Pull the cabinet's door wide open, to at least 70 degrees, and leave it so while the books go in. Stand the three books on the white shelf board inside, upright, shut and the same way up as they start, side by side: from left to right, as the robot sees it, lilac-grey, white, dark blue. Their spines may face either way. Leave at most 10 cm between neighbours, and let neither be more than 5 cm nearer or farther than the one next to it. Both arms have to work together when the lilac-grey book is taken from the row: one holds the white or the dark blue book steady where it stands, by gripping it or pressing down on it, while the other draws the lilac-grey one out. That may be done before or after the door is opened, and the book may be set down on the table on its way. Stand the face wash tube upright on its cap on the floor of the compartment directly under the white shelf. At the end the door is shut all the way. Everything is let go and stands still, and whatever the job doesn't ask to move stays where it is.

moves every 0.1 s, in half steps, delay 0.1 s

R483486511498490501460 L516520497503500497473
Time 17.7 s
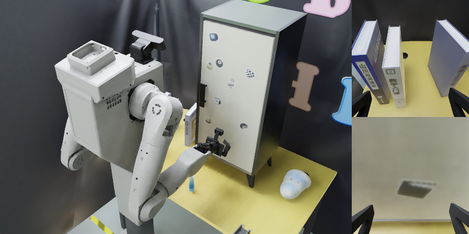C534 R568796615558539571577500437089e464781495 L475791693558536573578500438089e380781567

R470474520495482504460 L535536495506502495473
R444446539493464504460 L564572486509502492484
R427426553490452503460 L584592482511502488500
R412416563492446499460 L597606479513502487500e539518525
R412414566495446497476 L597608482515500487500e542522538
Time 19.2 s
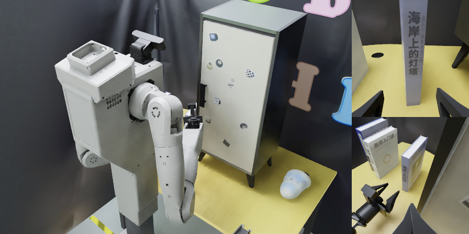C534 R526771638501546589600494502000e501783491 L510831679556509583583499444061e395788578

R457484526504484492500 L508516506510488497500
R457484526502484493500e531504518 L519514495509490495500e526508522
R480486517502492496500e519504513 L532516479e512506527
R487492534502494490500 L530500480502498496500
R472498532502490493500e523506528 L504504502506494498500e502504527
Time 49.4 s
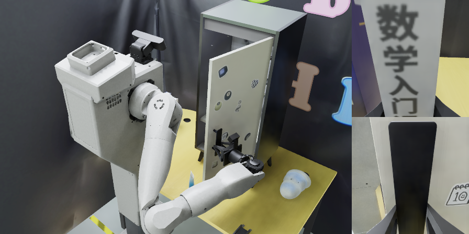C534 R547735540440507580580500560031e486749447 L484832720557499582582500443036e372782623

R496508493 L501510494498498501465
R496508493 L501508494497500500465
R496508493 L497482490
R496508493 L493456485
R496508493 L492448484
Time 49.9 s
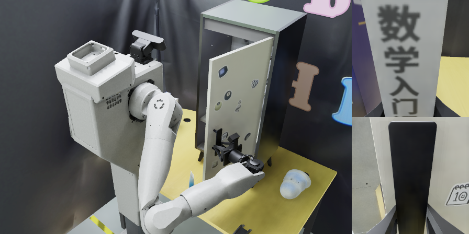C534 R547735540440507580580500560031e486749447 L484832718555503583583499445036e371782623

R496508493 L494442490506502498490
R496508493 L497450505507500496490
R496508493 L503454513509500495490
R496508493 L507460515509502492490
R496508493 L507460515509502492490
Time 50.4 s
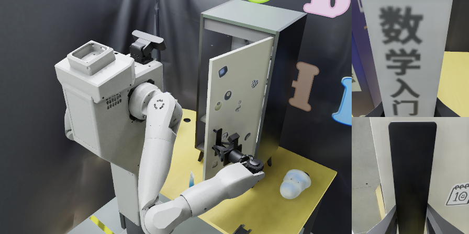C534 R547735540440507580580500560031e486749447 L482830715555506583583500444036e366780621

R496508493 L507460515509502492490
R496508493 L507460515508502494490
R496508493 L506466513506502495490
R496508493 L505476506506500498490
R496508493 L503490500
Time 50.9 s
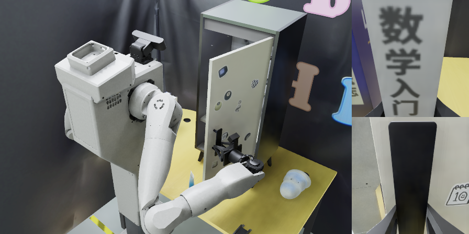C534 R547735540440507580580500560031e486749447 L483825717556501583583500444036e366780622

R496508493
R496508493 L500504497
R496508493 L500504497
R496508493 L497494474
R496508493 L493486451
R496508493 L489470405
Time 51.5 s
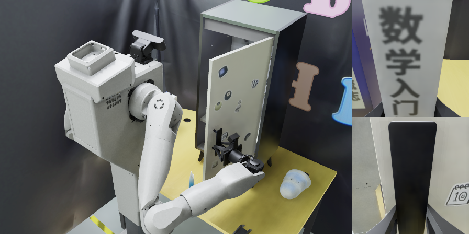C534 R547735540440507580580500560031e486749447 L482824715555501583583499445036e364779621

R496508493 L486460374
R496508493 L488438364498510501490
R496508493 L495424369498518501490e425462454
R496508493 L500400388501528502490e420450479
R496508493 L502388399503532500490
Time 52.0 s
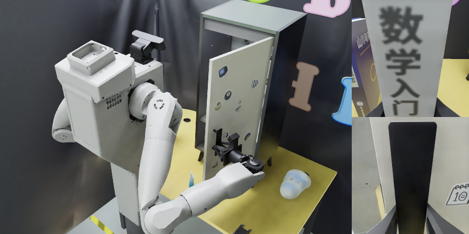C534 R547735540440507580580500560031e486749447 L481810686562502579579498438036e350773611

R496508493 L505382407503536500490
R496508493 L505382410501536502490
R496508493 L511382410501538502490
R496508493 L512380412501540502490
R496508493 L512378414503542500490e453438547
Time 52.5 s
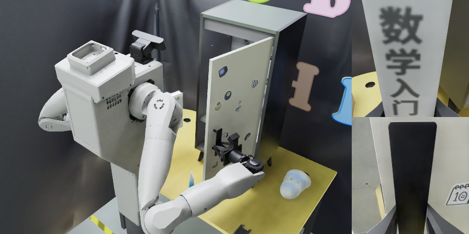C534 R547735540440507580580500560031e486749447 L484781663583502556556498417036e334759617

R496508493 L510376416503540500490e462442548
R496508493 L513384416500536500490
R496508493 L519390416498536501490
R496508493 L528402430500532500490
R496508493 L534410448502526499490
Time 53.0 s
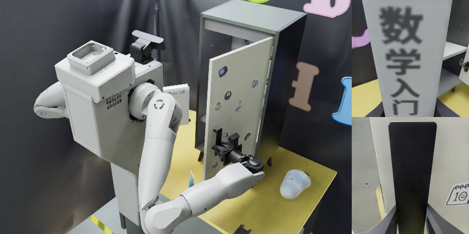C534 R547735540440507580580500560031e486749447 L489751641597502523523499403036e329750629

R496508493 L542424457502520499490
R495508494 L548430457500518497490e558562504
R496508493 L554440471499512496490e572578492
R496508493 L557448481498506494490
R496508493 L561456486499504496490
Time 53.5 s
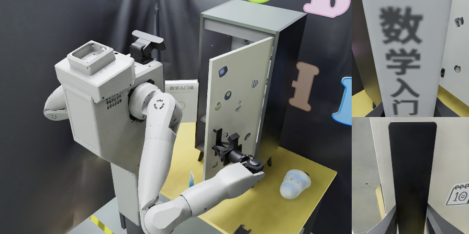C534 R547735540440507580580500560031e486749447 L499739633599503509509500400036e339758634

R496508493 L564460486499506496490
R496508493 L574468495499502496490
R496508493 L582478502
R495508494 L589486506497494497490
R496508493 L591488510499492496490e623562478
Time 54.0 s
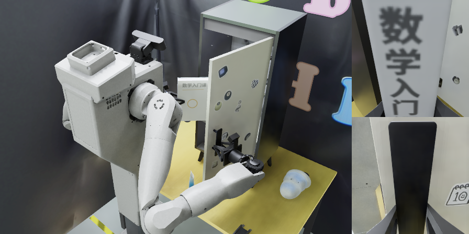C534 R547735540440507580580500560031e486749447 L518734631600503508508500400036e365776633

R496508493 L594494513499490496490
R496508493 L598500514497488497490
R496508493 L605508516497486497490
R496508493 L609508518497486497490
R496508493 L613508520497486497490
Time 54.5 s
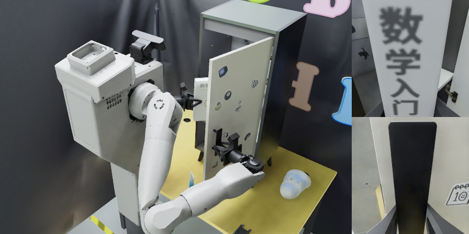C534 R547735540440507580580500560031e486749447 L542737635598503519519500402036e392786628

R496508493 L615508519497484497490
R495508494 L615508519499482496490
R496508493 L614508514499480496490
R496508493 L610508510497480497490e618502445
R496508493 L607508510497478497490e616496442
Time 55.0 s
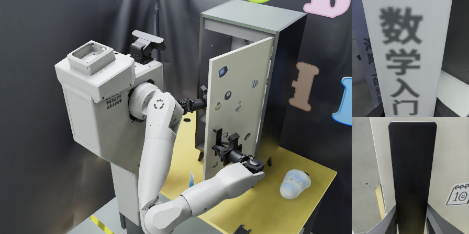C534 R547735540440507580580500560031e486749447 L565743641594503533533501406036e416788622

R496508493 L595506504497472497490
R496508493 L585508502499468498490
R496508493 L562510493499480496490
R496508493 L546518493499490496490
R496508493 L527524495e515494518
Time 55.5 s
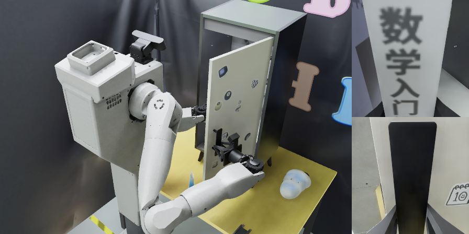C534 R547735540440507580580500560031e486749447 L583748644585502553553499415036e436787611

R496508493 L518526500e506494529
R496508493 L511522501
R496508493 L506518498
R495508494 L502520496
R496508493 L503520495499502506490
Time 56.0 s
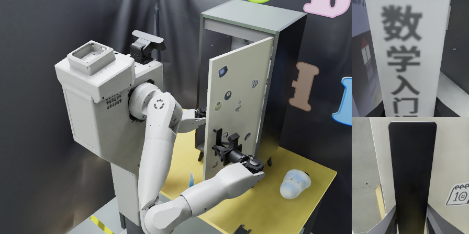C534 R547735540440507580580500560031e486749447 L586748644584499554554498416036e439786614

R496508493 L503520495499502506490
R496508493 L503518495
R496508493 L503518497
R495508494 L502516499
R496508493 L502512499
R496508493 L502510499
R496508493 L502508499
R495508494 L500508500
R495508494 L500508500
R496508493 L500508500
R496508493 L500506500
R496508493 L500506500
R496508493 L500506500498500501519
R496508493 L500504500498500501519
R496508493 L502502499498500501518
R496508493 L499488498
R496508493 L499486498
